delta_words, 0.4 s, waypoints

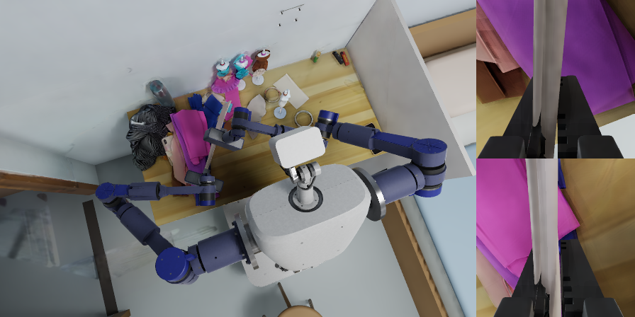R -98 1213 288, -34 93 10, 90 36 -26, 4. L -158 1220 109, -18 98 4, 94 19 -29, 3. Camera 1359, 0 98 18, 100 0 0

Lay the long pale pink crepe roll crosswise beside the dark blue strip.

R right 32 down 15 near 30 cw 27 tipleft 2 close 4 L left 43 down 8 away 17 tipnear 1 cw 27 tipleft 1 close 3
